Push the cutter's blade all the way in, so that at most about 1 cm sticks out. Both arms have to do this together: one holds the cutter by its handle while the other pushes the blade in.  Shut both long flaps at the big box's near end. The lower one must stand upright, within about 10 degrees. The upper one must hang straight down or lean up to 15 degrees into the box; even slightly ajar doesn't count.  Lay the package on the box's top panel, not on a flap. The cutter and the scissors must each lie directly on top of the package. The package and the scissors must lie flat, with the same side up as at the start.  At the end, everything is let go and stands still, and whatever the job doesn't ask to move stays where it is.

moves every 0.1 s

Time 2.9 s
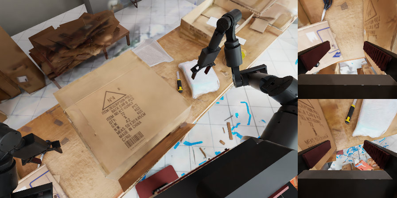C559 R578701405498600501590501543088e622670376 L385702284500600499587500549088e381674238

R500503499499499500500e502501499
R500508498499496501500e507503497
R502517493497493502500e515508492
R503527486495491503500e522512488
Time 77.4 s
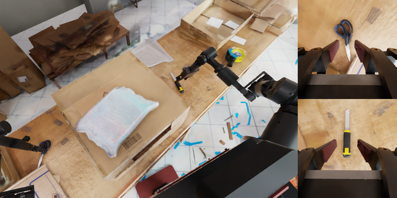C559 R563757440487594531593500537060e637681362 L326760307501600508598500482044e371663234

R501509498 L500508500498500500500
R500512497 L499512500497501500500
R501514496 L500513500497501500500
R501514496 L500512500498501501500
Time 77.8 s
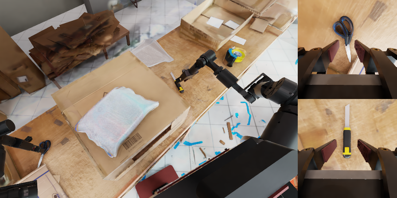C559 R564761439488594532593500537060e637682360 L325765306501600504598500480044e372663239

R501514497500501500500 L500512500498501501500
R501512497 L500511500498501500500
R500511497 L500510501498501500500
R500509498 L500508500
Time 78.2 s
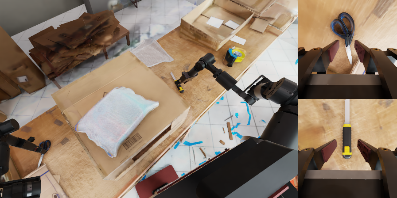C559 R564766438488594532593500536060e637683358 L325770306500600501598500479044e374663243

R500508499 L500506500
R501507499 L500506500
R500507499 L500506500
R500507500 L500506500
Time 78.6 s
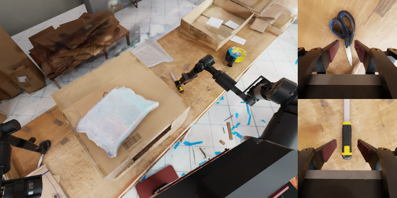C559 R564769438488594532593500536060e637684357 L325772306500600501598500479044e374663245

R500506499 L500505500
R501505499 L500504500
R501504500 L500503500
R500504500 L500503500
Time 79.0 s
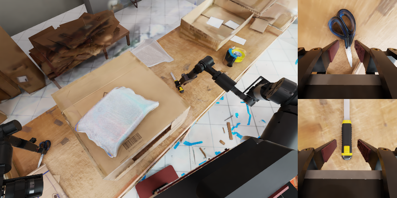C559 R564771438488594532593500536060e636684357 L325774306500600501598500479044e375663246

R500504500 L501504500
R500504500 L501504500
R500504500 L500503501
R500503500 L500502500
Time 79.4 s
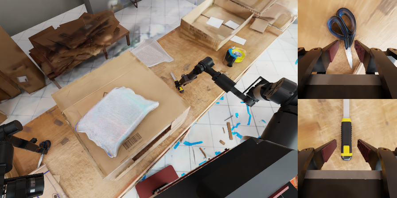C559 R564773438488594532593500536060e636685356 L325775306500600501598500479044e375663246

R500503500 L500502500
R500503500 L500502500
R500502499 L500502500
R500502499 L500502500
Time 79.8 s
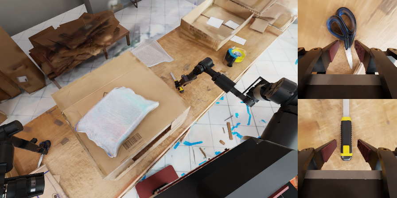C559 R564774438488594532593500536060e636685356 L325776306500600501598500479044e376663247

R500502500 L500502500
R500503500 L500502500
R500503500 L500502500
R500503500 L500502500
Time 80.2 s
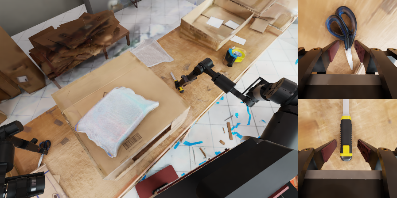C559 R564775438488594532593500536060e636685356 L325777306500600501598500479044e376663248

R500502500 L500502500
R500502500 L501502500
hold
R500501499500500500495 L500501500500500500495
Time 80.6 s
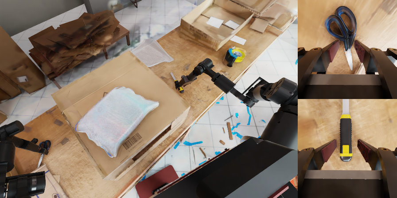C559 R565776438488594531593500536060e636685356 L325777307500600501598500479044e376663248

R500500500500500500495 L500500500500500500495
R500500500500500500490 L500500500500500500490
R500500500500500500490 L500501500499500500490
R500500500500500500490 L500500501500500500490
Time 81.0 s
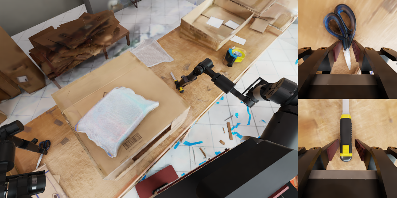C559 R565776437488594531593500536046e636685356 L325777307500600501598500479030e376662249

R500500500500500500490 L500499501500500500490
R500500500500500500490 L500500499500500500490
R500500500500500500490 L500500500500500500495
R500500500500500500490 L500501499500500500495
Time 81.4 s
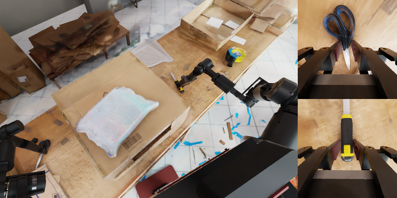C559 R565776437488594531593500536034e636685356 L325777307500600501598501478028e376662249

R500500500500500500490 L500500500500500500495
R500500500500500500495 L500500500500500500505
R500500500500500500495
R500500500500500500495
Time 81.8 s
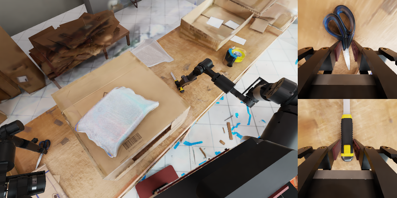C559 R565776437488594531593500536034e636685356 L325777307500600501598501478028e376663248

R500500500500500500505
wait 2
R500494500 L500494500
R500488500 L500488500
R501486500 L500486500
R499486500 L499486499
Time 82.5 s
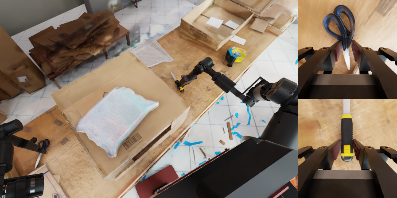C559 R564772437488594531593500536034e636685356 L326773307500600501598500478028e375663246

R500490501 L499491500
R500490501 L499491500
R500487501 L500487500
R500486501 L500485500
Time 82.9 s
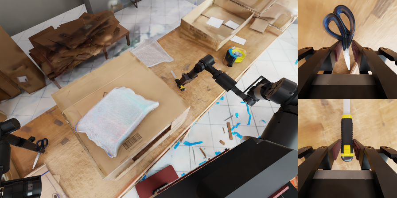C559 R564768437488594531593500536034e637684357 L326768307500600501598500478028e374662244

R500486501 L500486500
R500490500 L499491500
R500490500 L499491500
R500487500 L500487500
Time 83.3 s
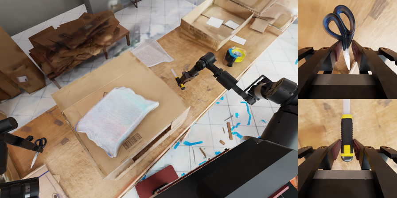C559 R564763437488594531593500536034e638683358 L326764307500600501598500478028e373662242

R500485501 L500485501
R500486501 L500486501
R500491501 L499491500
R500496501 L499496500
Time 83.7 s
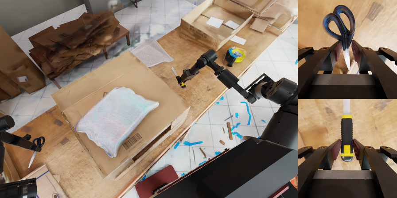C559 R564759437488594531593500536034e638682360 L325759307500600501598500478028e371661240

hold
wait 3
R500494500500499500500 L500494500
R500488500500497500500 L500488500
R500486501500496500500 L500486500500501500500
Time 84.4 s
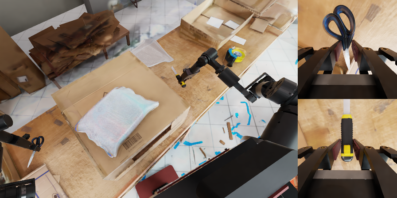C559 R564755437487594530592500538033e639681361 L326756307500600501598500478028e371660240

R500486501500497500500 L500486500
R500486500500497500500 L500486501
R500486500500496500500 L499486501500501500500
R500486501500497500500 L499485500
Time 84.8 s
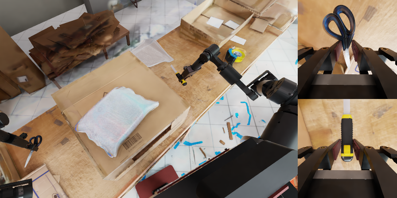C559 R564749437486594530590500543033e640679363 L325750306500600500597500477028e369659239

R500486501500497500500 L500486500
R500486500501496500500 L500486500500501500500
R501486500501496500500 L500486500
R501486500500497500500 L499485501500501501500
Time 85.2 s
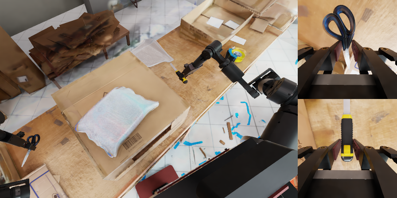C559 R564743437484594529588500548033e642677365 L326745306500600500597500476028e368657238

R500487501500497500500 L499485501
R499486501500496500500 L499486500500501500500
R500486500500497500500 L500486500
R500486500500497500500 L500485501500501500500
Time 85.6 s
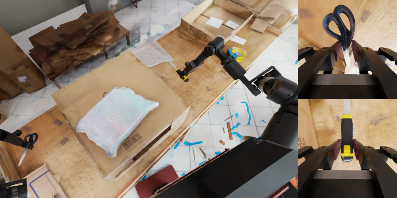C559 R564738437483594528586500552033e643675368 L326739306500600500597500475028e367655238

R500486501500496500500 L500486501
R500486501500496500500 L499486500500501500500
R500486501500497500500 L499486500
R500486500500497500500 L500485501501501500500
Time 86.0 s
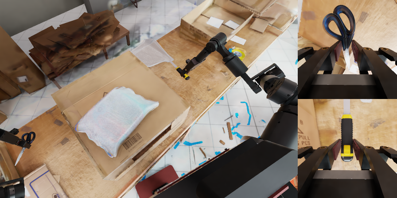C559 R564733437481594527583500556033e644672370 L325733306500600500596500474028e366653238

R500486500500496500500 L500485501
R500486501500496500500 L499486500500501500500
R500486501501497500500 L500486500
R500485501501497500500 L500485501
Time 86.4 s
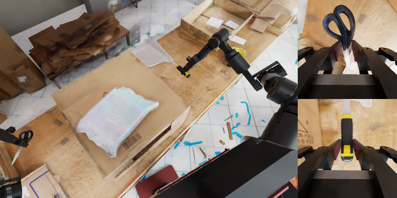C559 R564727437480594526580500561033e645670372 L326727306500600500596500472028e365652238

R500486500500496500500 L499485500500501500500
R500486500500496500500 L499485500
R500486500500497500500 L500486501500501500500
R500486501500497500500 L500486501
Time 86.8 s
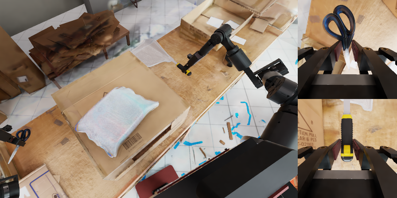C559 R564721437478594525576500565033e645667375 L325721306500600500596500472028e364649239

R499486501500496500500 L500485501500502500500
R500486500500497500500 L500485501
R500486500500497500500 L500485500
R500485501500496500500 L500486500
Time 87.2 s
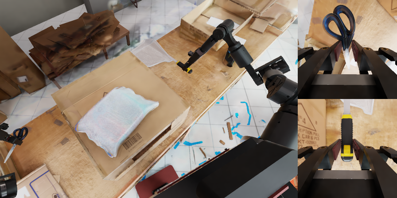C559 R564715437477594524572500569033e645664377 L326715306500600500595500470028e363647240

R500486501500496500500 L499486501501501501500
R500486501500497500500 L499486501
R499486500500497500500 L500486500
R499486500501496500500 L500485500500501500500
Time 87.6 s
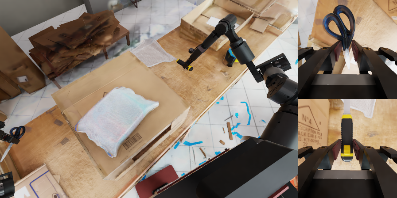C559 R564709437476594523568500573033e645661379 L325709306500600500595500469028e362645240

R500486500500497500500 L500485501
R500486501500497500500 L500485501
R499485501500496501500 L500485500500501500500
R500486500500496501500 L499486500
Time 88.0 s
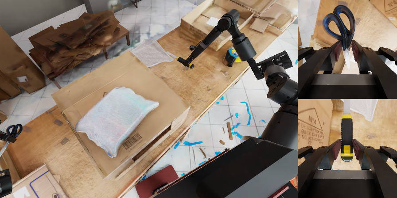C559 R563703437474594521564500577033e645658381 L326703306500600501595500468028e361642241

R500486500500497500500 L499486501
R500486500500497500500 L501486501500501500500
R500486500500496500500 L502485501
R500486500500496500500 L502485501500502500500
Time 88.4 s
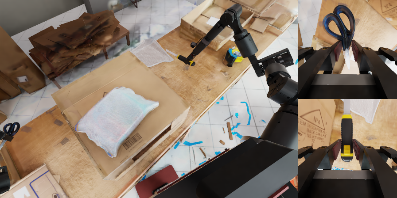C559 R563698437473594520560501580034e645655384 L326697306500600500594500466028e361639243

R499486500500497500500 L502486501
R500486500500497500500 L501486500
R500485500501496500500 L502486501
R499485500501496500500 L502485501500501500500
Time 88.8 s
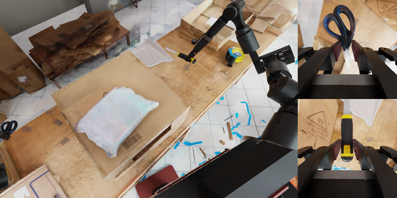C559 R563692437472594519556500583034e644652386 L327691306500600500594500465028e361637245

R499487500500497500500 L502486501
R499487499500497500500 L504487501500501500500
R498487497500496500500 L507488501
R498486496500495500500 L508488502500502500500
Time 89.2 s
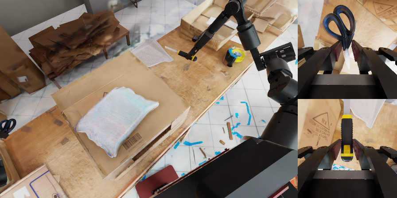C559 R563686436471594517551500586034e643648387 L329686307500600500593500464028e361635246

R498486496500495500500 L507488502
R498487496500496500500 L507488501
R497487496500496500500 L508488501501501500500
R497487497500495500500 L508488502
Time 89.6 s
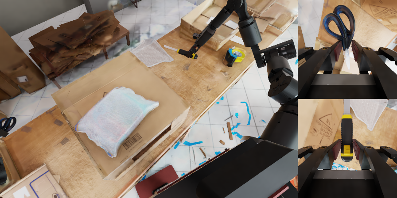C559 R562681434470594515545500589034e642645389 L332681307500600500593500462028e361633247

R498487497500496500500 L507489501500502500500
R497489494500496500500 L509491501
R495491492500495500500 L512493502
R495491492500496500500 L513494503
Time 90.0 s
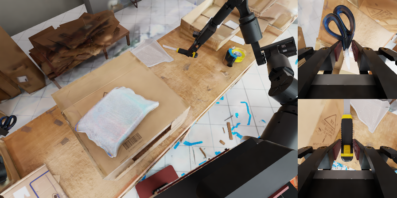C559 R560676432469594513539500592034e641642391 L336677307500600500592500461028e361633248

R495491492500496500500 L513494503
R495491491500496500500 L513494502500502500500
R495491491500496500500 L513494502
R495490491500495500500 L513494502
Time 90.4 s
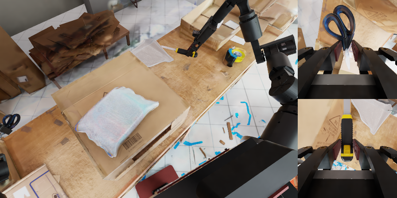C559 R558673428468594510534501594034e639640392 L341674308500600500592500460028e362633250

R496491492500495500500 L512495502
R495494491500496500500 L513497502
R494496489500497500500 L514498502500501500500
R493496488500497500500 L514499503
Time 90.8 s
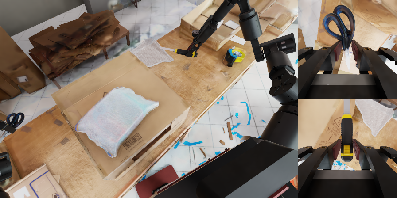C559 R557670424468594509529500596034e638639392 L347673309500600500592500460028e363634252

R493496488500496500500 L514499503500502500500
R493496488500496500500 L514499502
R494497488500496500500 L514499502
R494497488500496500500 L515499502
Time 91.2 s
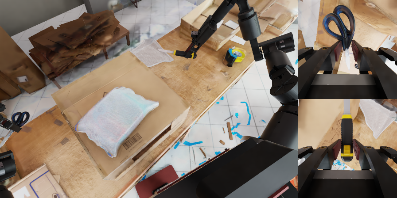C559 R554668420468594508523500597034e636638393 L353672310500600500591500459028e364636253

R494497489500497500500 L514499502e499500498
R493498489500497501500 L514500502e498499497
R493499488500497501500 L513500501500501500500
R493500487500497500500 L514500502
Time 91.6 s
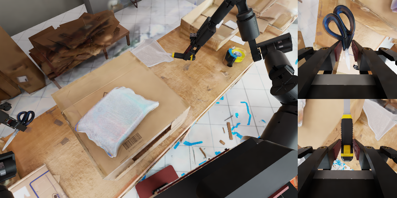C559 R551667415467594506519500598034e634639393 L359672310500600501591500458028e365636254

R493500488500497500500 L514500502500501500500
R493499488500497500500 L514501502
R493499487500497500500 L514500502500502500500
R493500487500497500500 L514500502e499497498
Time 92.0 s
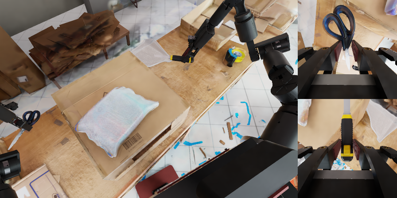C559 R548667410466594505515500599034e631639393 L365672311500600500590500456028e366637256

R494500488500497500500 L514500502e497496497
R494500488500497500500 L513500502
R493500488500497500500e490504499 L514500502
R493500488500496500500e489504499 L514500502
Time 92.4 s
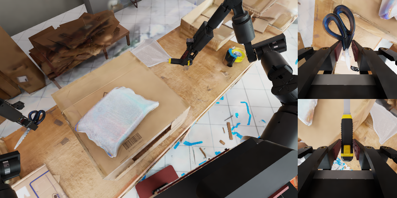C559 R546667404466594503511501599034e629640393 L370672312500600500590500457028e366637256

R493500487500497500500 L514500502500502500500
R493500487500497500500 L514500502e499497499
R493500488500497500500 L515500502e498495498
R493500488500497500500 L513500502
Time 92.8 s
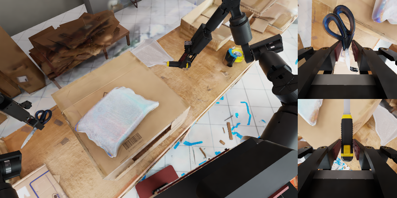C559 R543667400466594502507501600034e625641393 L377672312500600500589499455028e367637257

R493500488500497500500 L513500502
R493500488500497500500 L514500502
R494500488500497500500 L515500502500502500500
R494500487500497500500 L514500502e500496501
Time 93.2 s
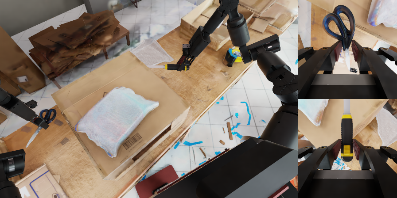C559 R540667395466594500503501600034e622641393 L383673313500600500589500454028e368637259

R493500487500497500500 L514500502e499495500
R493500488500497500500 L513500502
R493500488500497500500 L514500502
R493500487500497500500 L515500502
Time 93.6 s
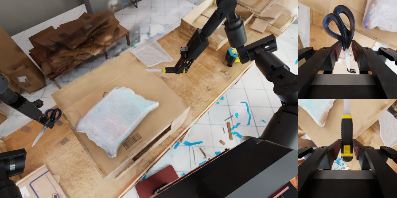C559 R537667389466594499499501600034e619642392 L388672314500600500589500455028e369636260

R493500487500497500500 L514500502500502500500
R493500488500496500500 L514500502e500495502
R493500488500496500500 L515500502e500494502
R493500488 L513499502
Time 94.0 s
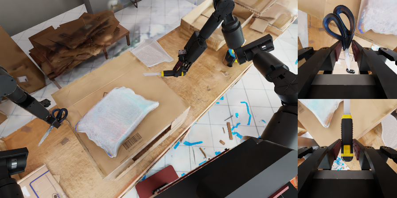C559 R535667384466594497494501600034e616642392 L395673315500600500588499453028e370635262

R493500487500497500500 L514500502
R493500487500496500500 L515500502500501500500
R494500488500497500500 L514500502
R494500488500497500500 L514500502500501500500
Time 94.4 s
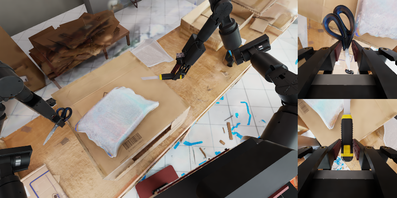C559 R532667379467594496490501599034e612642391 L400672316500600500588500453028e372635265

R493500488500497500500 L514500502e502495504
R493500488500497500500 L514500502501502500500e501494503
R493500487500497500500 L514500503
R493500487500497500500 L514500502
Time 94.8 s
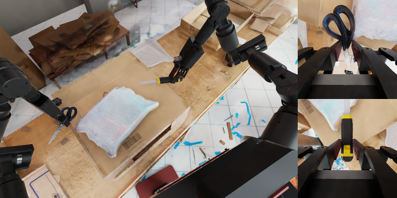C559 R529667374467594494485501599034e608642391 L406672316500600500588500452028e374634267

R494500488500497500500 L515500502
R494500488500497500500 L515500502
R493500488500497500500 L515500502
R493500487500497500500 L515500502500502500500
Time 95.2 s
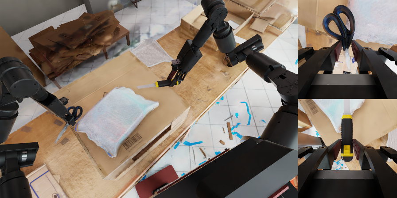C559 R526667369467594493481501598034e605642390 L412672317500600501587500451028e376634270

R493500488500497500500 L514500502
R493500488500497500500 L514500502e504495506
R493500487500497500500 L514500502e504494506
R493499487500497500500e494496500 L514500502
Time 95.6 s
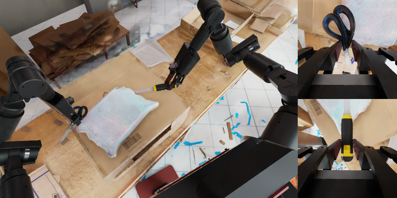C559 R524667364468594491477501597034e601642389 L418673318500600500587500451028e379633273

R494500488500497500500e495496500 L514499502
R494500488501497500500 L515500502500502500500
R493500488500497500500 L515500502
R493500487500497500500 L515500502
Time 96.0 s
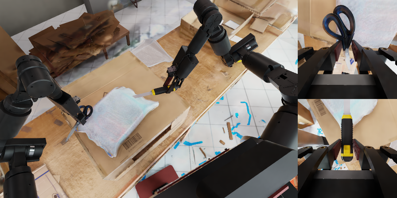C559 R522668359469594490473501596034e598641388 L424672318500600500586500450028e382633276

R493500488500497500500 L514500502
R496499493 L514500502
R499499498 L515500502
L515500502500501500500
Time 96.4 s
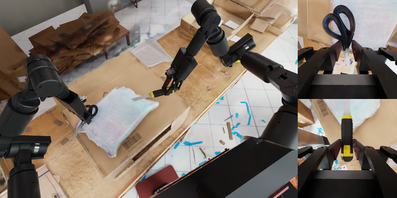C559 R520667356469594490470500596034e596641387 L429672319500600500586500449028e385633279

L515500502
L515500502
L515500502500502500500
Re505497503 L514500502
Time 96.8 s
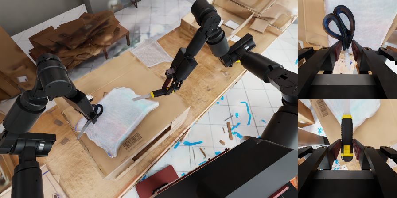C559 R520667356469594490470500595034e596641387 L435672320500600501585500448028e389633282

Re506496503 L514500502
L515500502
L515500502
L515501502
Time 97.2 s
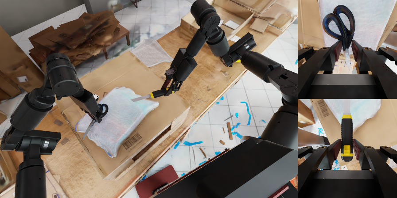C559 R520667355469594490470500595034e596640388 L441673321500600500585500448028e393632284

L514501502500501500500
L514500502
L515501502500501500500
L515501502
